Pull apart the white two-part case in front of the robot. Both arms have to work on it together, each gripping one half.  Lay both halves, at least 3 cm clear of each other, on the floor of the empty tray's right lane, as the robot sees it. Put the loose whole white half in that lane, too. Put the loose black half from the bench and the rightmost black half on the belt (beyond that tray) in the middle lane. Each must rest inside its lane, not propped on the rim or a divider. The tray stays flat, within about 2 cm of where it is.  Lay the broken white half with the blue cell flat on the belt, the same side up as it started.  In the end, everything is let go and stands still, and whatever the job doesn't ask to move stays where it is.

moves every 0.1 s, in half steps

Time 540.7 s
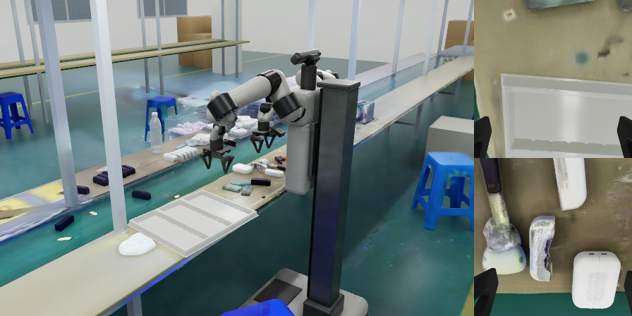C520 R533675756501600496442497419089e612597775 L481674687500600501580500440089e490587611

R497508507500502500461 L513504508500508500461
R496516518503502500461 L526506516500518500461
R491530529504504499475 L551512530499532498475
R490540534506506501495 L564510540500542500500
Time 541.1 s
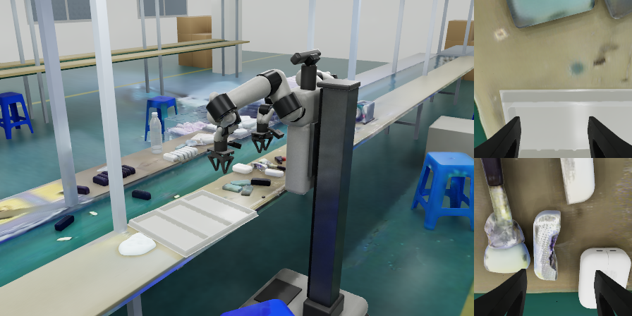C520 R532679760501600498440499420048e611599776 L486677690499600500571501429048e489588614

R490540534504506502500 L587516556502556499500e481496558
R489536530503506500500 L601518565502566499500e475496578
R490528524 L601516575501570502500
R494522519503502500500 L601516578502572503500
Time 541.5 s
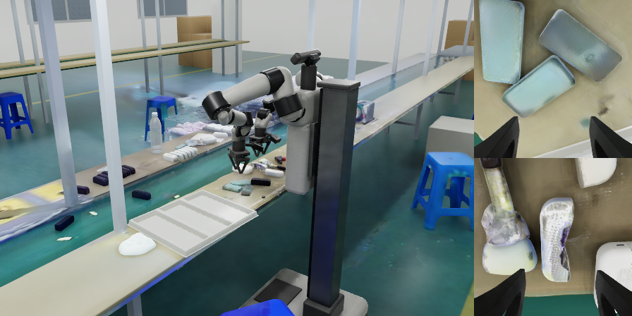C520 R530685764500600499437499422049e609604776 L506681703500600501532501405049e484590628

R498512514e496500501 L607522566500572500500
R501506509 L603522561500568500500
R501502504 L579518551500554503500
R496496508 L565514539498544501500e501508580
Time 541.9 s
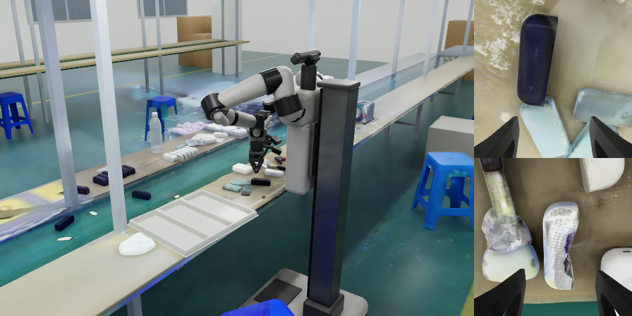C520 R531687764501600498437500422049e609604776 L525685715500600502491502400049e482595646

R496498508 L543510526498530501500e503500559
R496498508 L531506519498522501500
R497498507 L517504507498512501500
R499498506 L506502498
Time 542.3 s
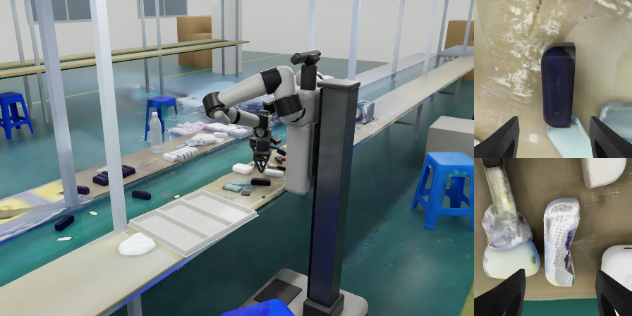C520 R530686765501600499437500422049e609604776 L530686718500600502478502402049e482596653

L500502493
L499500496
L499500496
L499500496
hold
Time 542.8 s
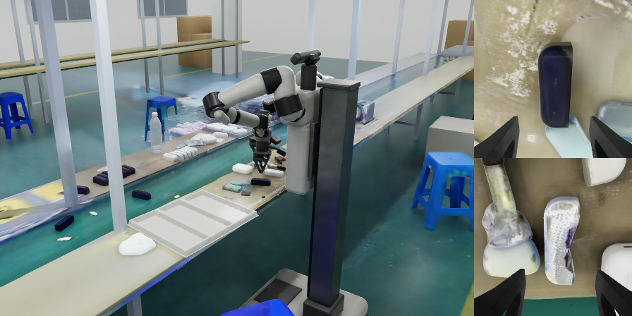C520 R530686765501600499437500422049e609604776 L530686718500600501478501402049e482595654

hold
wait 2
R504510495500500500494 L500510500
R507520490500500500494 L500518500
R513526483 L498524501
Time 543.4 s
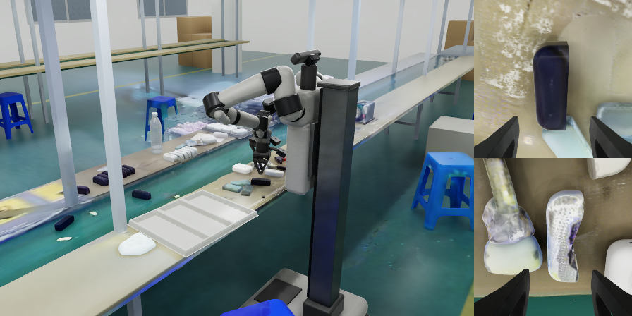C520 R530688766499600501436500423043e609605776 L529688717499600500478500403049e482596654

R515528479 L500522503
R515524477 L501520504
R514522475 L500518507
R514520478 L502518506
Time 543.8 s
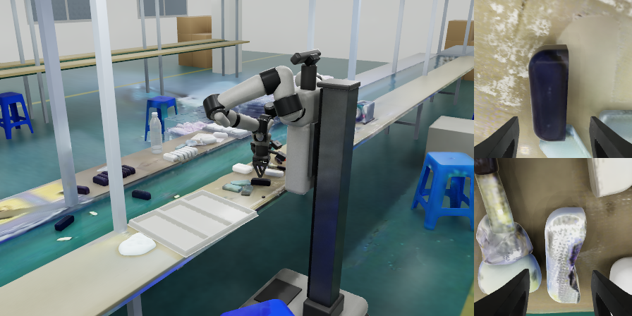C520 R532692765500600501436501423043e610607775 L529692717499600499478499403049e483598655

R512518479 L501516504
R510510483 L501510504
R507504485 L499510506
R503502488 L502512506
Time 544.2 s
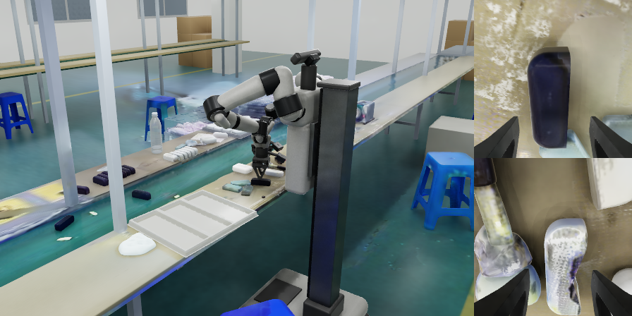C520 R533693764500600501436501423043e610607775 L529694717499600499478499403049e483599655

R503502488 L501514504
R503502488 L501514504
R503502488 L501512504
R503502490 L501512504
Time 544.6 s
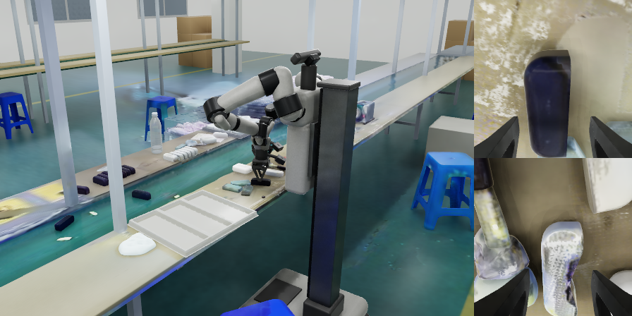C520 R533694763500600500437500423043e610607775 L529696717499600499478499403049e483601656

R501502494 L502510506
L500510507
L502510506
L501512504
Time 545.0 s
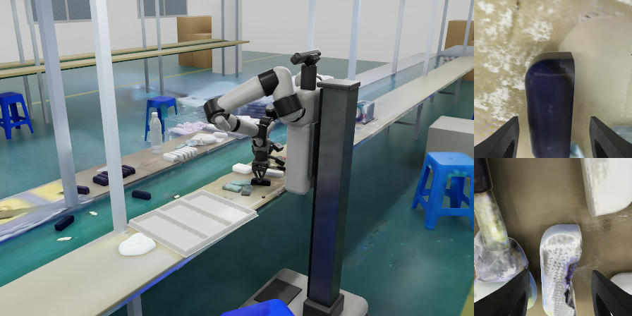C520 R533694763500600500437500423043e610607775 L528698718499600499478499403049e483602656

Re496490501 L501512504
Re496490501 L501512504
R496496508 L501510504
R493494515 L501512504
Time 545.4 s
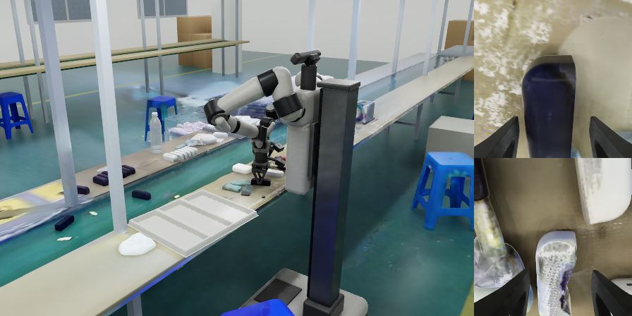C520 R533694761500600499437500422043e610607775 L528700717499600499478499403049e483603657

R502502503 L501510504
R503502500 L502506503
L504502505
L502500506
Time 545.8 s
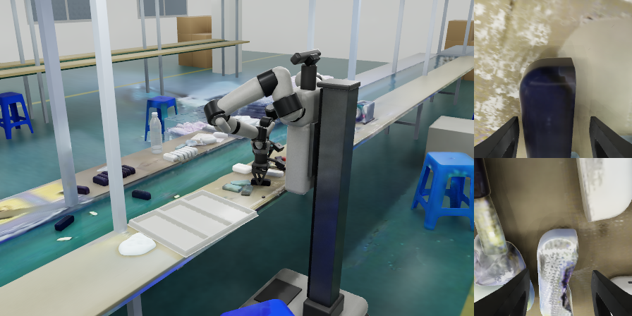C520 R533694762500600499437500422043e610606775 L528701717499600499478499403049e483604657

L502500506
L501500504
L501500504
hold
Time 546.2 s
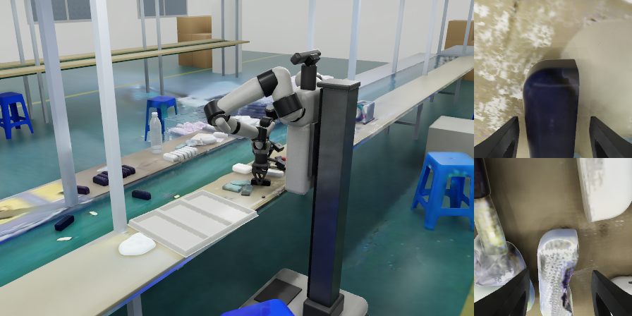C520 R533694762500600499437500422043e610606775 L529701718499600500478500403049e483604657

hold
R500506500
R498508501
R502510499
R499510496
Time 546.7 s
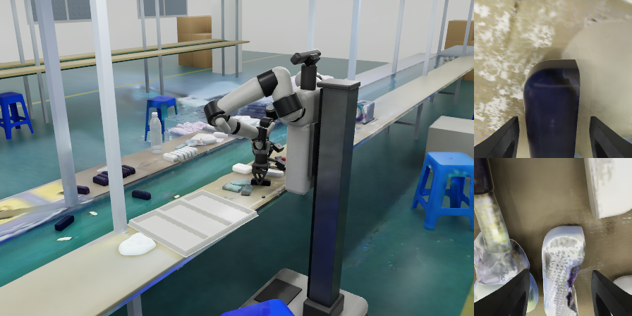C520 R533695763500600501437501422043e610607775 L529701718499600500478500403049e483604657

R499512496
R501512494
R503512493
R504512495
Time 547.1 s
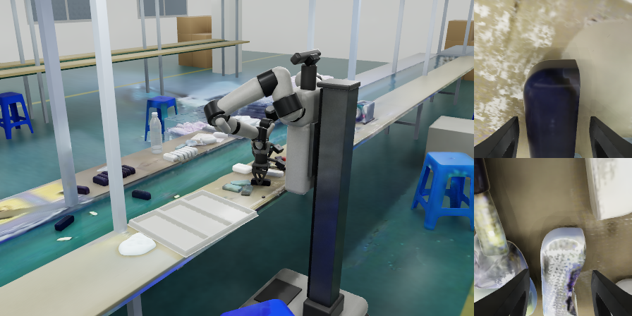C520 R533696763500600501437501422043e610608775 L529701718499600500478500403049e483604657

R502514496
R501512494
R501512494
R501512494
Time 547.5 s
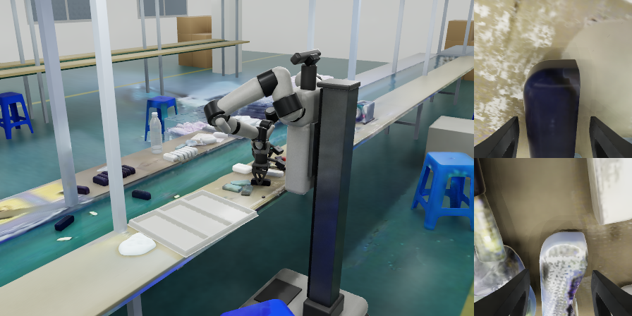C520 R533698763500600501437501422043e609609775 L529701718499600500478500403049e483604657

R502508496
R501504494
R501502494
R501502494
R501502494
R501502494
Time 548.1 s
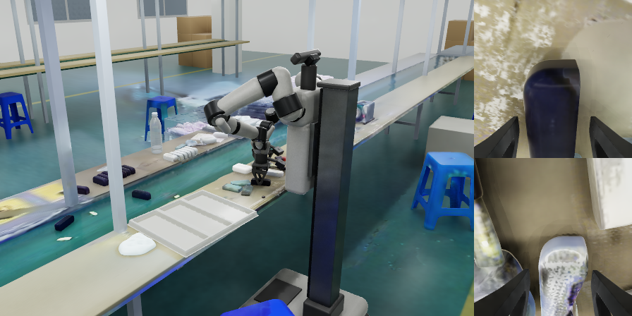C520 R533699763500600500437500423043e609609775 L529701718499600500478500403049e483604657

R502502496
hold
hold
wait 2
R499500498500500500460 L500500500500500500460
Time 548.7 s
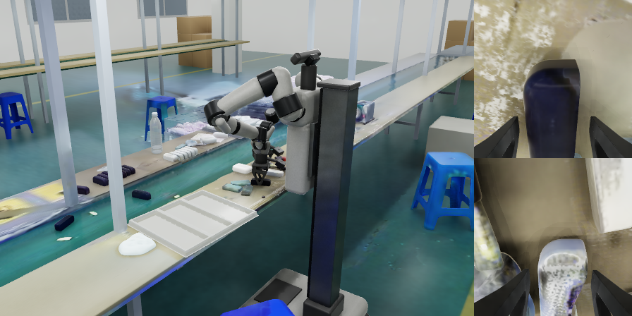C520 R533699762500600500437500423036e609610775 L529701718499600500478500403043e483604657

R500500500500500500460 L500500500500500500460
R500498500500500500471 L500502500500500500465
R500500500500500500472 L500500500500500500472
R500500500500500500472 L500500500500500500472
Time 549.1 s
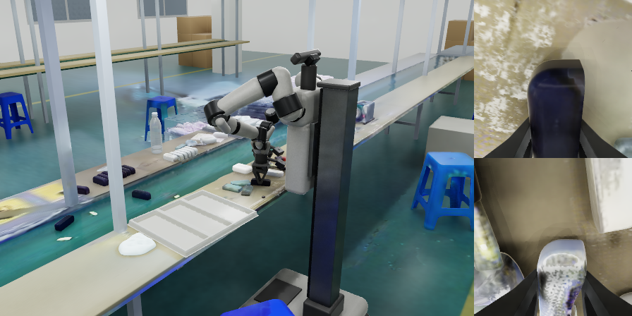C520 R533699762500600500437500423029e609609775 L529701718499600500478500403029e483603656

L500500500500500500472
R500486500 L500486500
R500472500 L500472500
R497450502 L499448496
R494432509 L494432492500496500490
R480442527 L479442468497482500490
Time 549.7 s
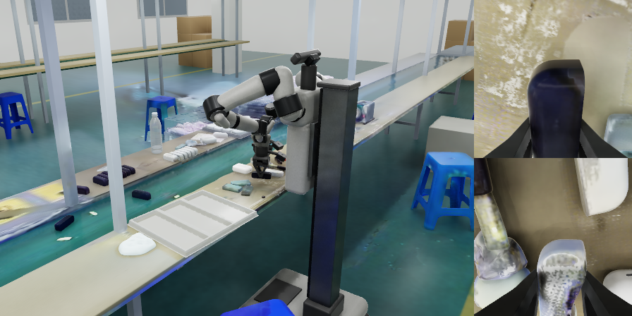C520 R533691762500600498436499423029e609605775 L529691718500600503479503402029e482598653

R468458538 L468460449496470501490
R446480566 L452482416496452501490
R431496579 L446492398497442500490
R416502588 L440500386497436500490
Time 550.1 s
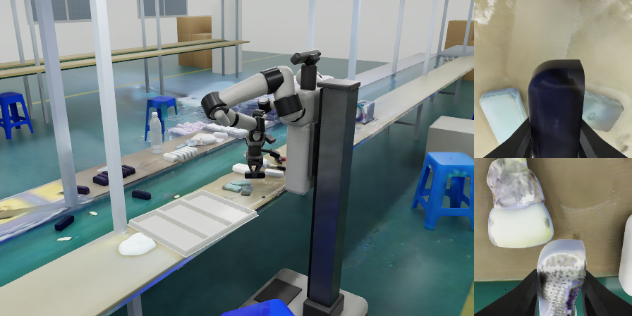C520 R523688776501600500436501423029e601609776 L519687703499600502513502401029e483592636

R409502583 L436498388497432500490
R413502578 L443498383498432497490
R419502573 L443498383498430497490e552454391
R440520551 L440498383497430500490e560448402
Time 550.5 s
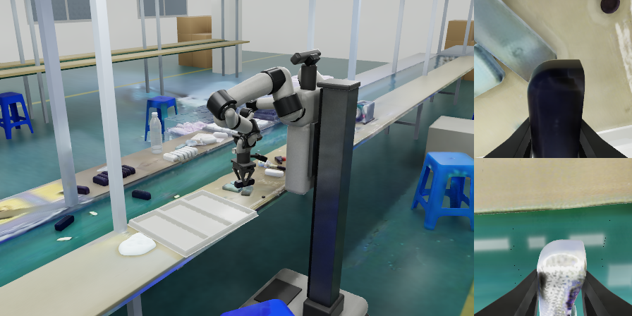C520 R508690793501600500436501423029e583617775 L507687680500600501557501418029e491586615

R457536529 L436494388498432501490
R476546505 L438494387500430500490
R491548494 L443498383499430498490
R500540490 L447498385498432497490
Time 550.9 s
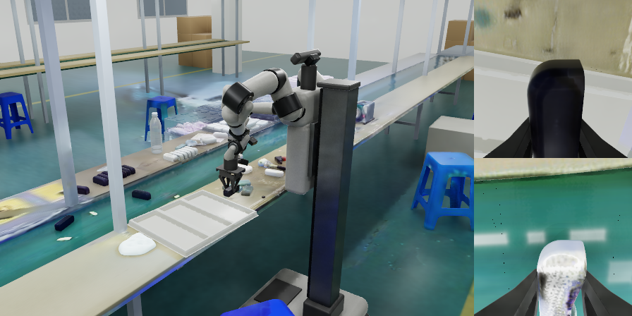C520 R504698796500600501437501422029e574623771 L494686659499600501588501453029e504577600

R501532494e492502496 L442498386499432498490
R500522497e492492499 L437498382498430501490
R501516504 L441496385499432498490
R495500511 L443496393500436500490
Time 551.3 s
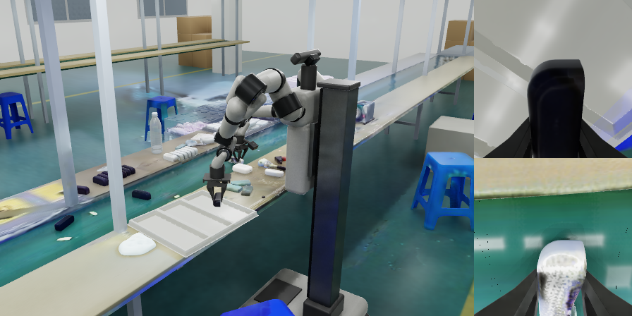C520 R505703794501600499438500422029e573624771 L482686637500600500600500499029e513570595

R496500505 L445498399498438501490
L462518424500452500490
Re498482504 L473534448500468500490
Re496480505 L494546477500484497490
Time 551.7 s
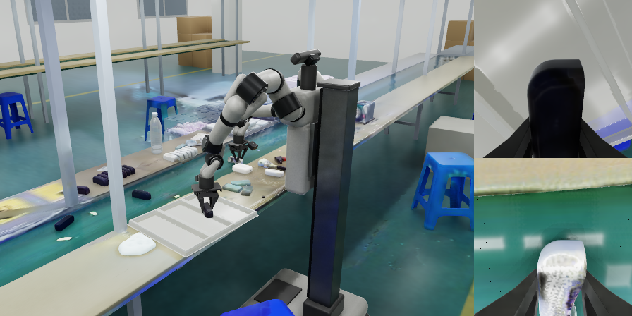C520 R504703794500600499438500422029e572623771 L474690621499600498596502529029e513570595

R499496506 L499548498
R501498504 L501538509
L502530506
L500522507
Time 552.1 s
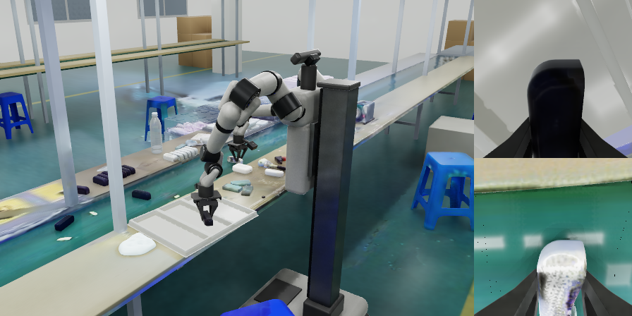C520 R504703795500600499437499422029e572622771 L474697621500600499595501530029e508574597

L502518506
Re497484502 L502510506
Re497486502 L501504504
R500496503 L499500506
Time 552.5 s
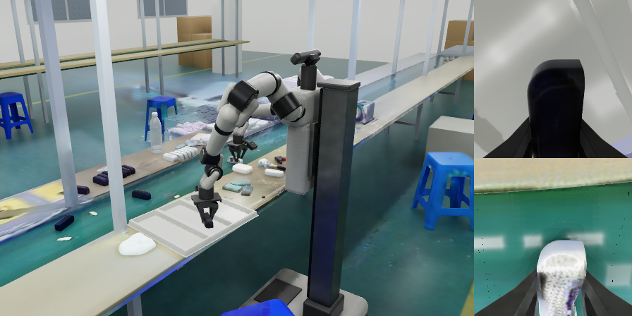C520 R503703794500600499437500422029e572621771 L474699621500600499595501530029e507575597

hold
L501500504
hold
hold
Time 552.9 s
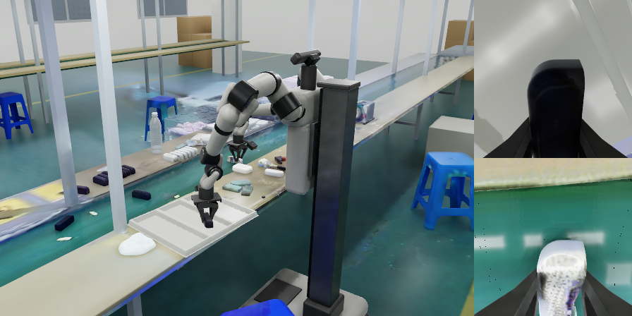C520 R503703795500600500437500422029e572621771 L474699621500600499595501530029e507575597

hold
hold
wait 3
R500500500500500500540 L498498501500500500522
R500500500500500500540 L500500500500500500522
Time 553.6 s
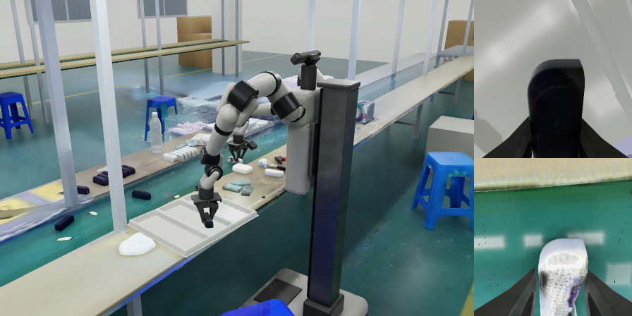C520 R503703795500600500437500422043e572621771 L474699622500600499595500530038e507575597

R500500500500500500540 L500500500500500500521
R500500500500500500530
R500500500500500500515
R500500500500500500507
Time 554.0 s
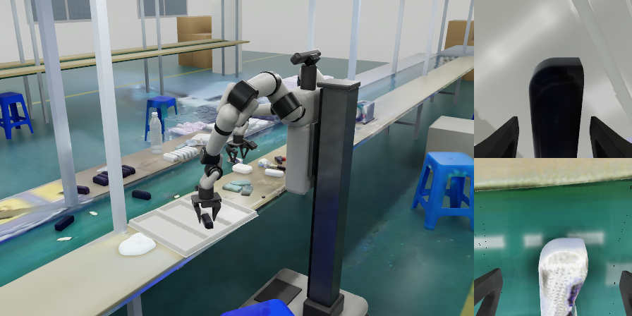C520 R503702795500600500437500422083e572620771 L474699622500600499595501530050e507575597

hold
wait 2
R500488500 L500484500
R500474500 L500468500
R498448501 L496442501
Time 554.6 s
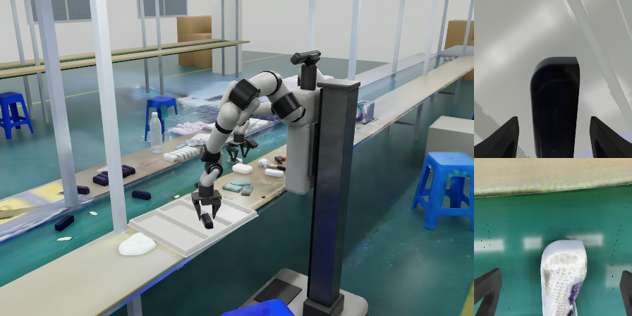C520 R505700794501600498437499423083e573618772 L474696622500600500595500530050e508573596

R496432501 L494428499501498502500
R493434480 L476440518504492505500
R497448462 L461460531505488506500
R504474428503494500500 L437486563511482509500
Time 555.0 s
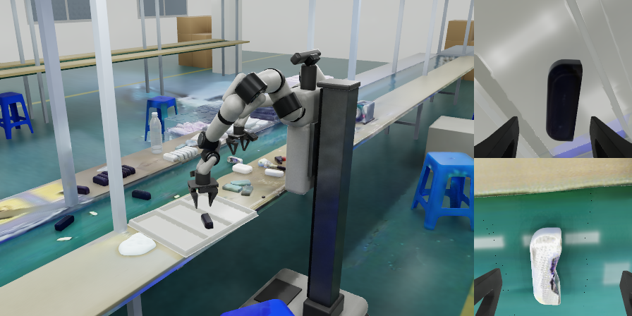C520 R504689788500600499437499422083e578611775 L469686627497600503593502537050e511570596

R509490407503494500500 L420506580515476514500
R510496394500494500500 L408516591516472515500
R511496399500494500500 L414522596517472513500
R509498420 L413522598517472513500
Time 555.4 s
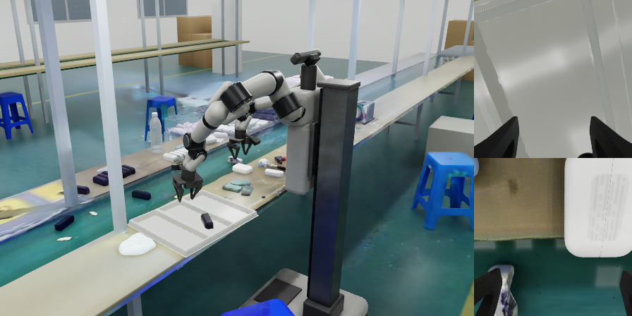C520 R506689768499600499440499420083e584608776 L449688645484598512583506556050e500579602

R506498434502496499500 L409520600517472513500
R504498455 L411520599517470513500
R503498463 L412522600517470513500
R500498480 L414524599517472513500
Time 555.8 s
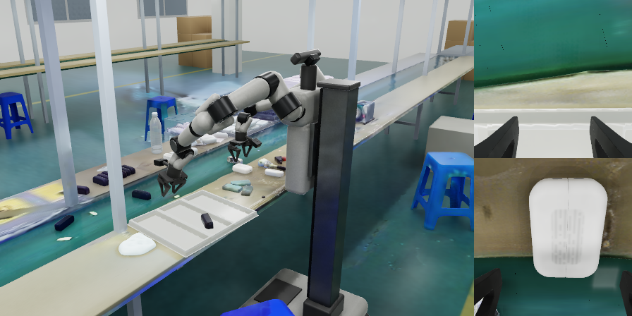C520 R506688761500600500441500419083e585608776 L430690665470594519567507574050e489591612

R502500489 L414524599518472514500
R503500493 L418522599517472513500
R503500493 L420522595517474510500
R501500494 L435518581514480509500
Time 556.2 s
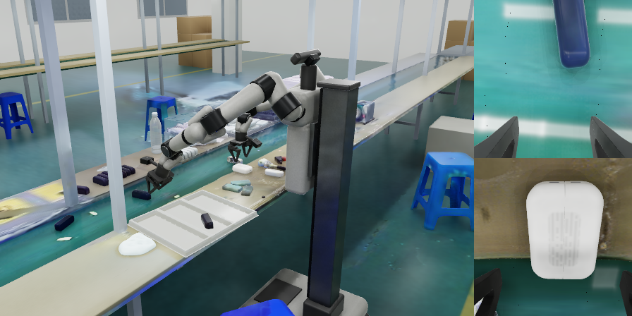C520 R506688760500600500441500419083e586608776 L413695682458588522551503586050e482603626

L449510566511484509500e485514582
L462498550507488507500
L469492539506492505500
L485496521
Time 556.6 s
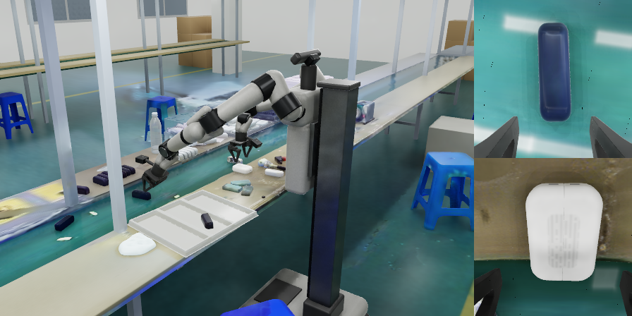C520 R507688760500600500441500419083e586608776 L406696691453585523544501590050e480606637

L495498506
L496498498
L494496499
L496498498
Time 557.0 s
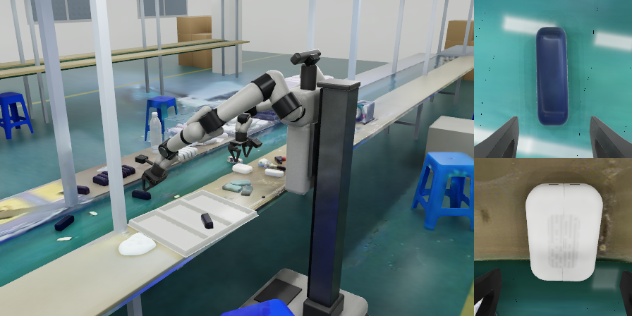C520 R507688760500600500441500419083e586609776 L406696691453585523543500590050e480606638

hold
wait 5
R497514502 L492512503
R491528504 L485522506
R489542508 L483532515502498499500
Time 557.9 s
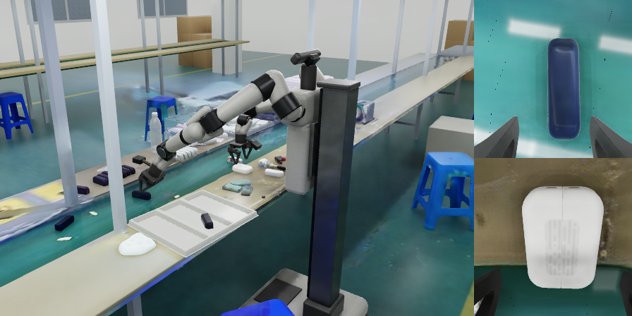C520 R506692760501600501441501419083e585611775 L402697690450584521542502591050e480608641

R485548513 L488540521
R487542509 L496540518e504518554
R491534504 L497532517e505510551
R494524505 L496520515502500499500
